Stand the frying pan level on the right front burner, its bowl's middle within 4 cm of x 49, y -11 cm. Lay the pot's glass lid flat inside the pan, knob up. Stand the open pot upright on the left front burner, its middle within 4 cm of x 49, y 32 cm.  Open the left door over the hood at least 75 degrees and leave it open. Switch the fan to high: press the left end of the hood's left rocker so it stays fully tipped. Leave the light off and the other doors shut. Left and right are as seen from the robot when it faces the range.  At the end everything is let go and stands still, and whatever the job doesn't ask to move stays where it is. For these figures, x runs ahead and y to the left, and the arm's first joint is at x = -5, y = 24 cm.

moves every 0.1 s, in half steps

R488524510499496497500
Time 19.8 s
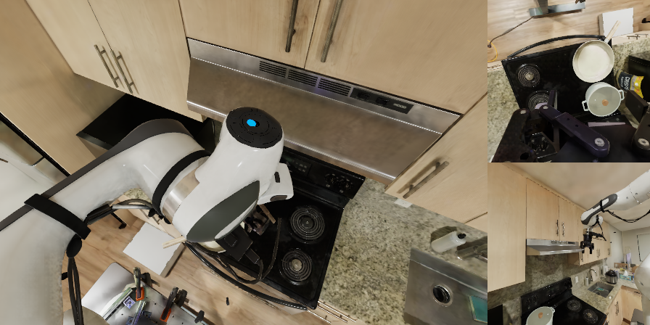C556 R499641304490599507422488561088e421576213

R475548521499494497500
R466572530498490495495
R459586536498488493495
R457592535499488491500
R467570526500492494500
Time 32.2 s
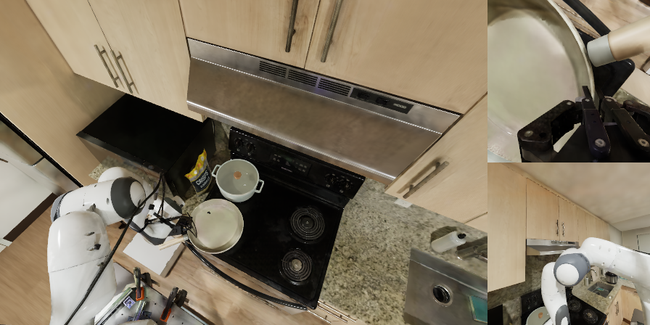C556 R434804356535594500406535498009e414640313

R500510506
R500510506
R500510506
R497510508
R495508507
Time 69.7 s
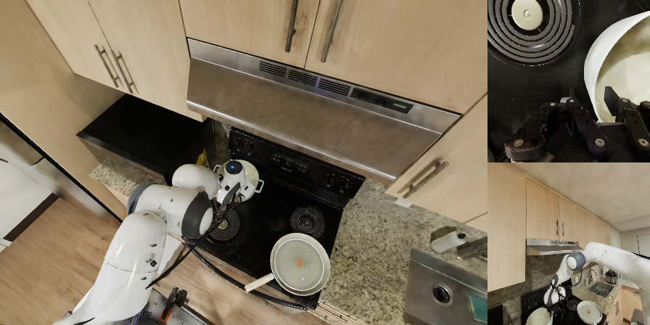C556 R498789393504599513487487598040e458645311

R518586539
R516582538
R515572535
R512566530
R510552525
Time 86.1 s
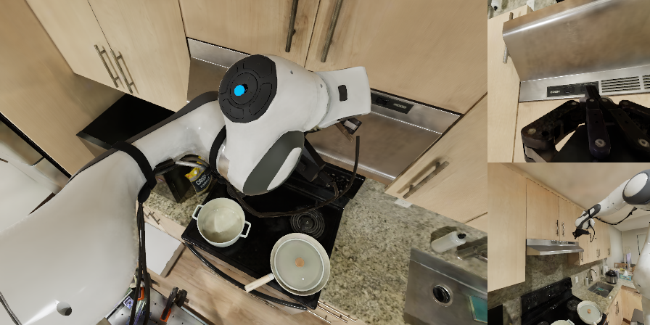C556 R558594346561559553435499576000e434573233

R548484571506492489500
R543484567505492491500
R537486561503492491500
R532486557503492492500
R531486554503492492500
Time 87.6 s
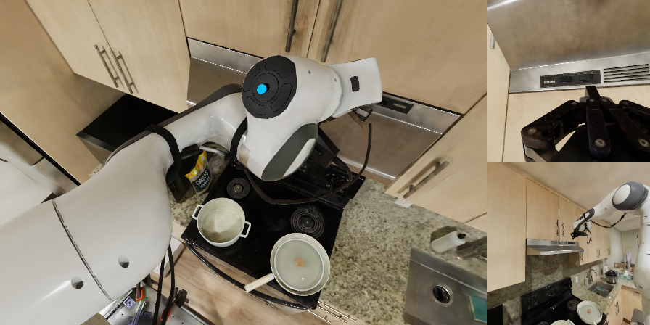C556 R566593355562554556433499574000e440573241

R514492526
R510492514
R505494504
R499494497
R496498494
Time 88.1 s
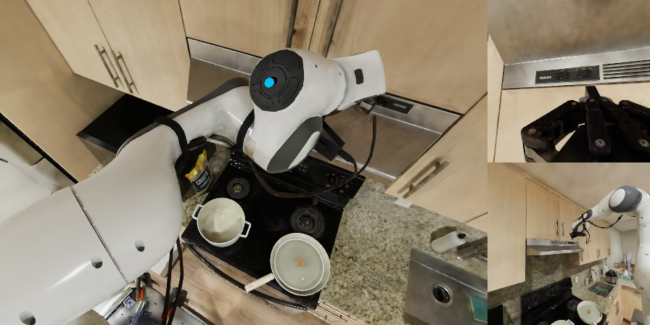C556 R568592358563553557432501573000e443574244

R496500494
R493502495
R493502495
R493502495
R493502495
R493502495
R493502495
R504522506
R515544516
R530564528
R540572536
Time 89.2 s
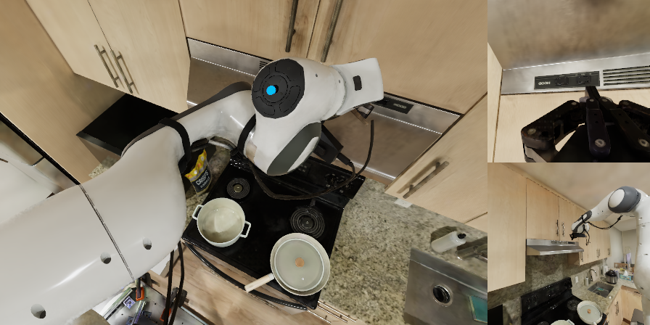C556 R569596359562553558432500573000e444574245

R539560533
R542546537
R542530537
R538514531
R539504533
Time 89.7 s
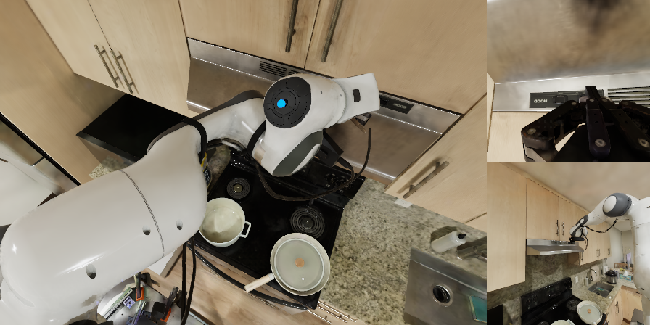C556 R573605363562554558432500573000e447576251

R539500533
R538498531
R536500528
R536500528
R532500523
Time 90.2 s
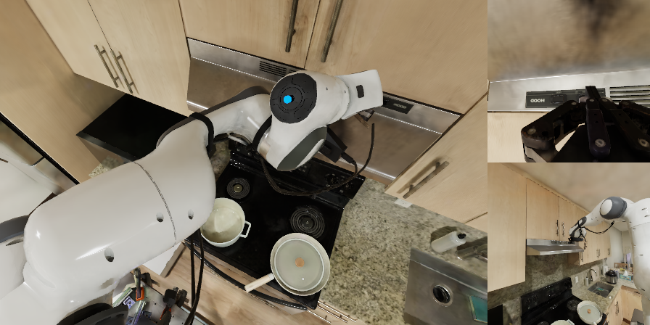C556 R576605367562553558432500573000e450577254

R531500520
R529502519
R530502517
R528502517
R528502517
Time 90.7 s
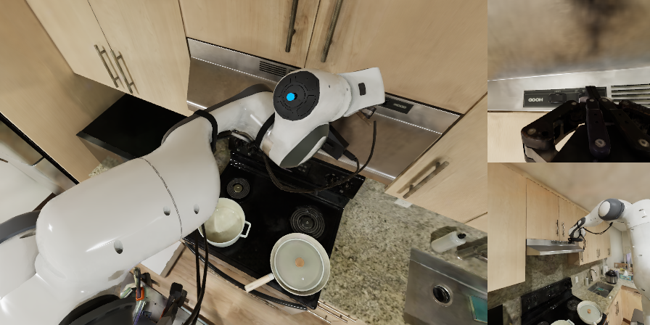C556 R577605368562553558432500573000e451578256

R528504517
R527504514
R526504512
R522504510
R521502508
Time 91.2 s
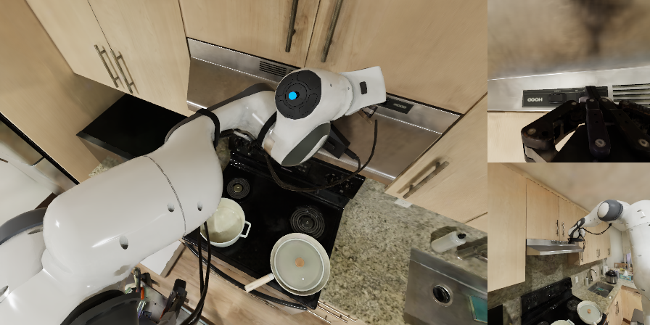C556 R578605369562552558432500573000e452578257

R520502509
R521502508
R518504509
R512504507
R504502506
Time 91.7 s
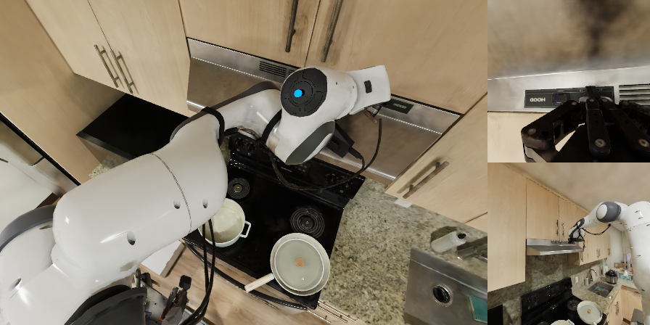C556 R580605369563553557432501574000e453579258

R500500500
hold
hold
hold
R482494485
R464486470
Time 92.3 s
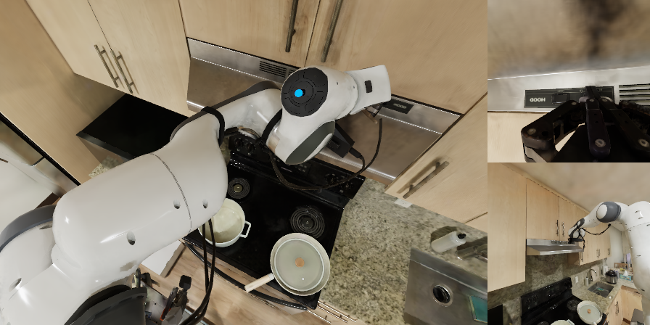C556 R580605369562553557432500573000e453579257

R442462449
R419440430
R412438425
R412446427
R424468440
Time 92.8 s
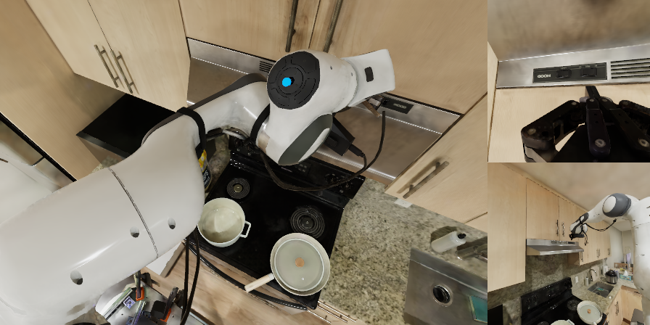C556 R574592362563552558432501573000e447576250

R436488453
R452506468
R463516478
R470518483
R472516483
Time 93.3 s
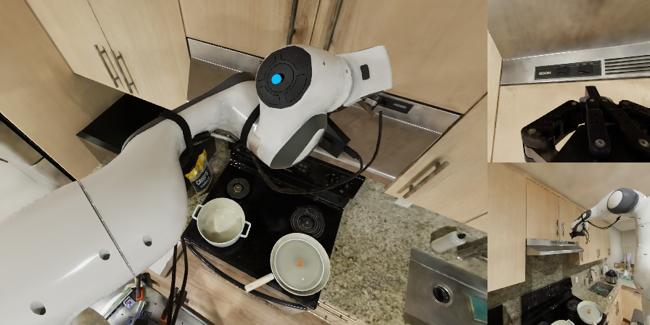C556 R570590359562552558431501573000e444574245

R474514484
R476510485
R481510489
R488508491
R495506496
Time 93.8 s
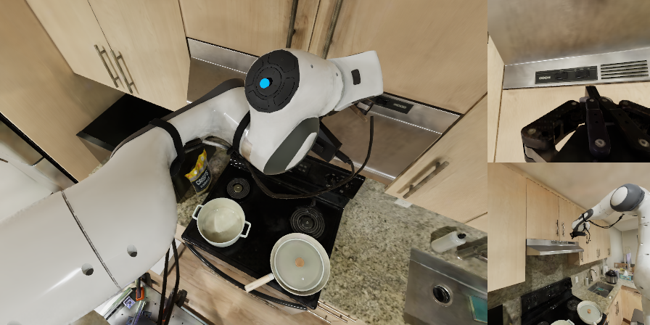C556 R566592357562553557432500573000e442574242

R503504499
R506500502
R507498505
R507496505
R507496505
R507496505
R507496505
R507496505
R507498505
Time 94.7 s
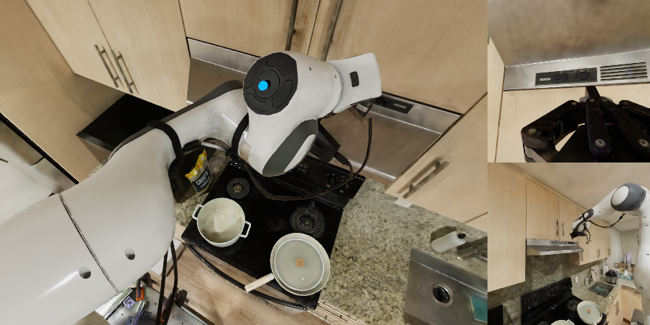C556 R566592356562553557432500573000e441573242

R507498505
R507500505
R505500504
R505498504
R503498503
R502496501
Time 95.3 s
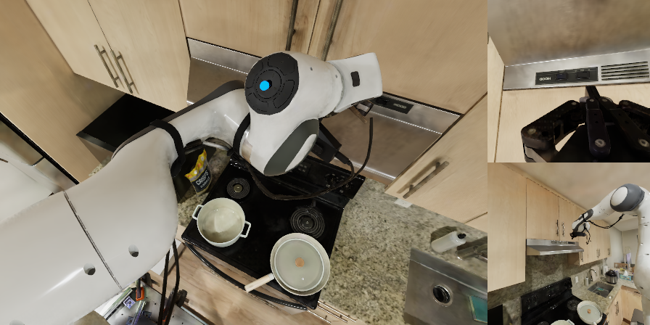C556 R566592357562553557432500573000e442574242

hold
hold
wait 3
R490496505e497500497
R465478521501496498500e493498491
R430452540502492494500e487496478
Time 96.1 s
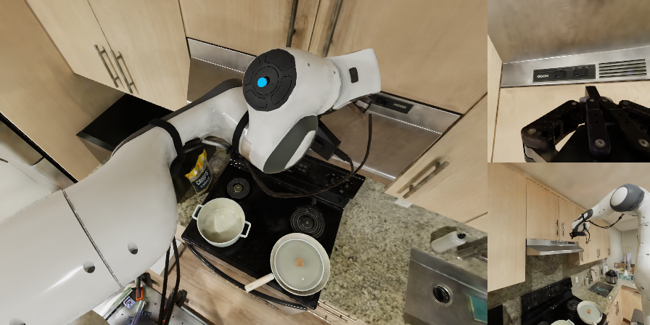C556 R565590359563552558431501573000e441573242

R390424555503488491500e480494463
R356404560508486490500e478494445
R336392551510484491500e479494430
R333394537512484492500e489496419
R343402521513486494500e501500417
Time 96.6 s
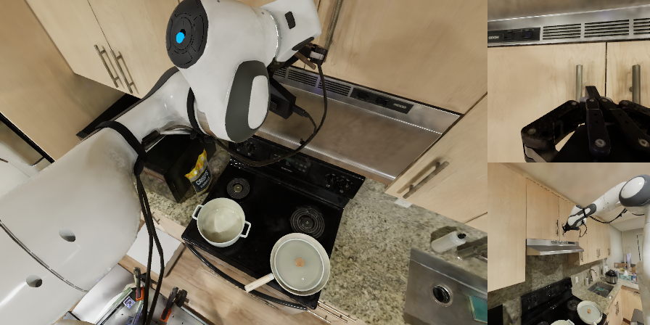C556 R539571374561542568424505565000e440573236

R362416511514488497500e514504420
R384434502515490499500e522506427
R411452497513492500500e526508441
R441472491508496503500e521506454
R469492486e514506467
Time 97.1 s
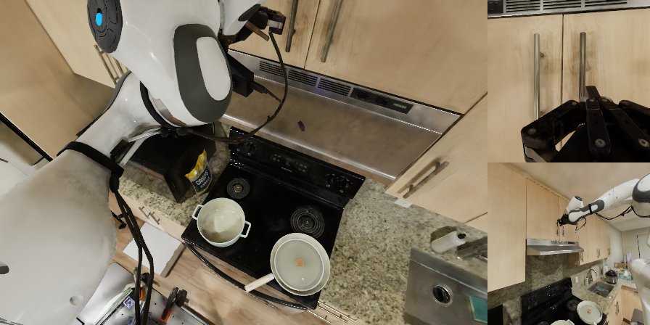C556 R520558377557534575420501561000e442573227

R484502486
R492506486
R492506486
R492506486
R492506486
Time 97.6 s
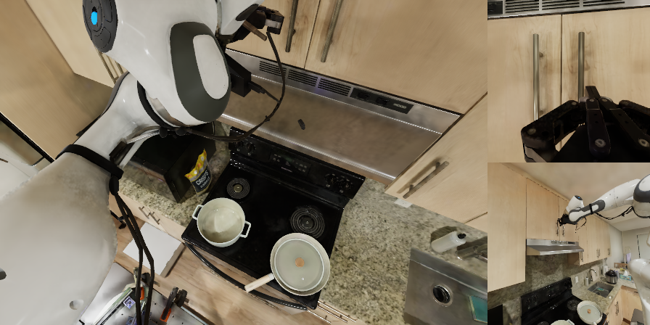C556 R519558377558534574421501561000e443574226

R492504488
R493504491
R494506493
R495508496
R498506499
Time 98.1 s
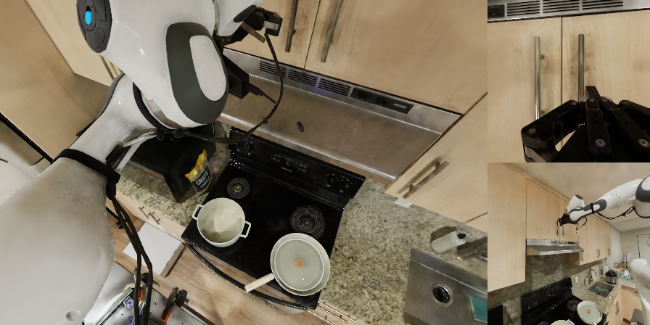C556 R519558375557535574421500561000e443574224

hold
hold
hold
hold
R514510514503500499537
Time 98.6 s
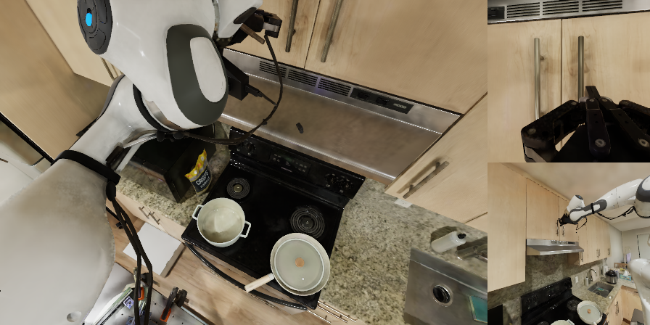C556 R518559375557535574421500561002e444574225

R527520525503500499537
R542528543503500499537
R550530561503498499527
R551528574503498499517
R553520581501498498507
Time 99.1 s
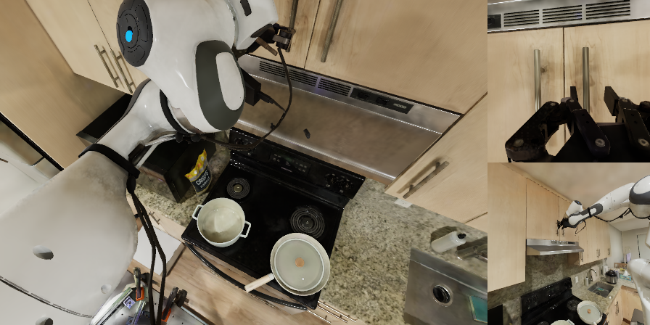C556 R525567380556536575420498560040e445574230

R553508581
R552498579503500492500
R545490568503502491500
R538488559502502490500
R529482543502500490487
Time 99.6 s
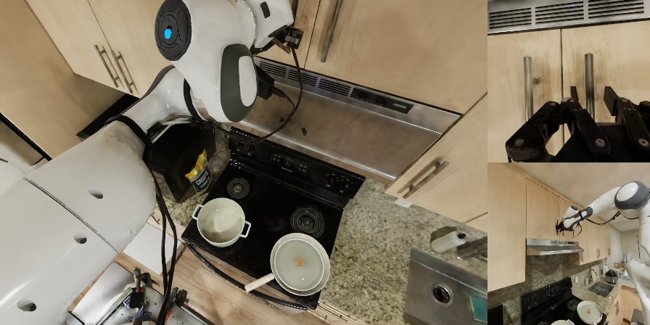C556 R531571390556537574420498561038e444574242

R521476531501500492487
R516474521503500492481
R512476515503500492491
R510478514503500492486
R510480514502500494494
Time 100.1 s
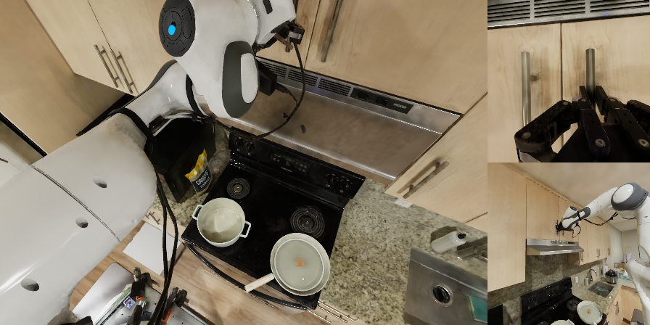C556 R532570392556536575420499560014e444574245

R508484514502500494484
R508486512501500496488
R509486510502500494488
R508486512502502494488
R508486512
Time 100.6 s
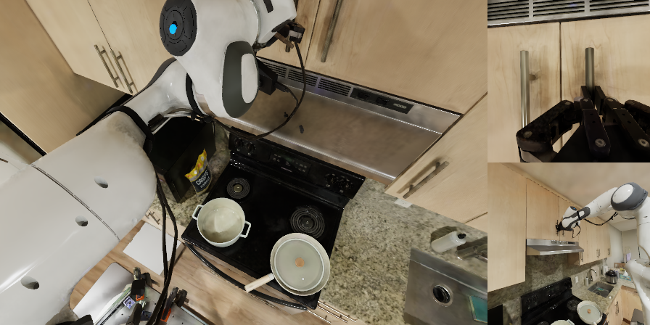C556 R532570392556536575420499560012e444574245

R509486510
R509486510
R509486510
R508486512
R498486493502506494490
R486486476502510494490
R467488452501514496490
R450488428503516499490
R432488413502516501490
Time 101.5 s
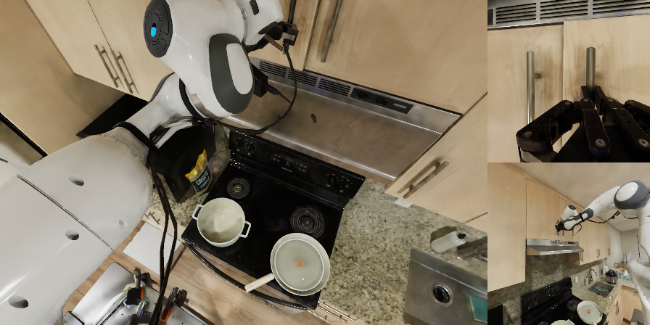C556 R530570388563535570425502566012e443574241

R420488405504516501490
R422488410504514501490
R415490411504512501490
R410490414504514501490
R414490421503512499490
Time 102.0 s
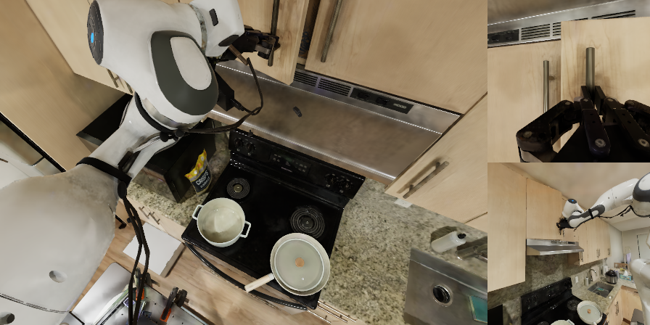C556 R519570376569536562433501574012e441573227

R406490425503514497490
R403490428503514497490
R406490436503514497490
R402490441506514496490
R399490444506514496490
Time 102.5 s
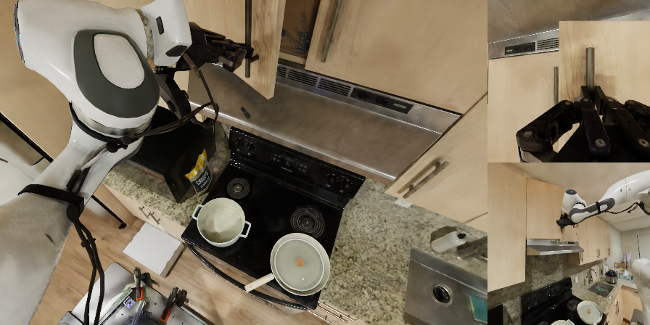C556 R505570365575538554442500581012e437575216

R405490452505512493490
R399490456505512493490
R396490459505514493490
R404490467505514493490
R400490472505514493490
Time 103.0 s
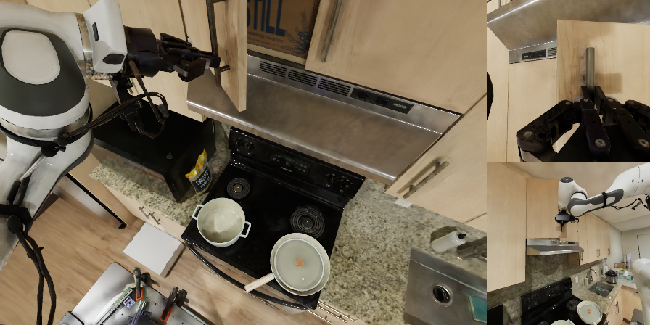C556 R489570357581538546450501587012e433576211

R400490476507514494490
R407490481507512494490
R405490486506514496490
R402490489506514496490
R410490495505516498490
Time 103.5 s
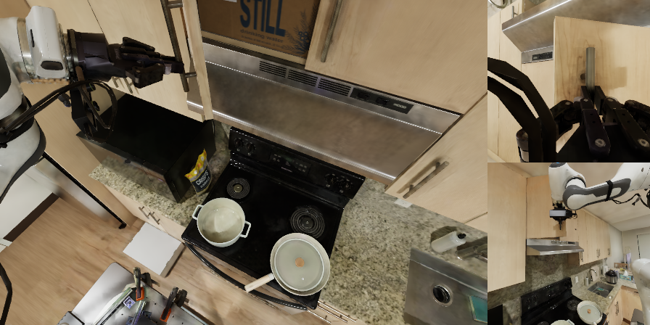C556 R472570353585535539458501591012e429576212

R411490499503518499490
R411490504503520499490
R419490506502520501490
R417490512502520501490
R413490515502522501490
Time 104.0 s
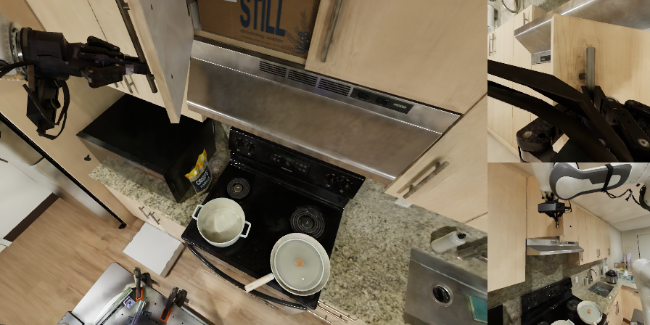C556 R455570353589534531467501594012e426574220

R419490517502520501490
R417490523502520501490
R421490524502520501490
R429490525502520501490
R449490522502518501490
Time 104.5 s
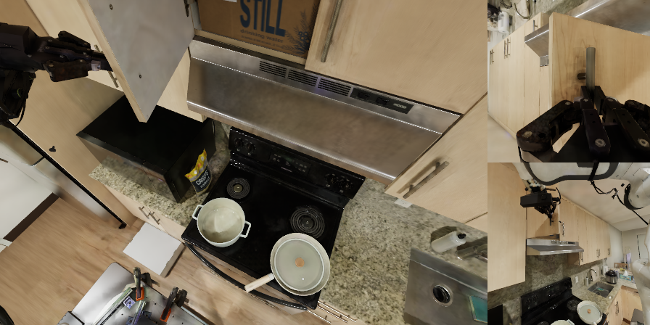C556 R439571356591535522476501597012e422573234

R458490521502516501490
R465490519502514501490
R467490520503512499490
R470490519503510499490
R474490518503508499490
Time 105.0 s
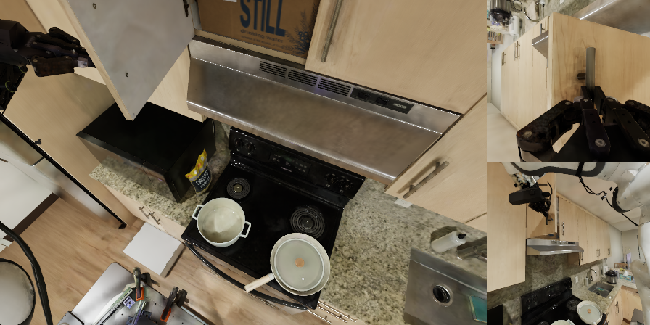C556 R433571358592535516483501598012e421574244

R477490517503506499490
R479490516
R479490516503504499490
R479490516
R482490515503504499490
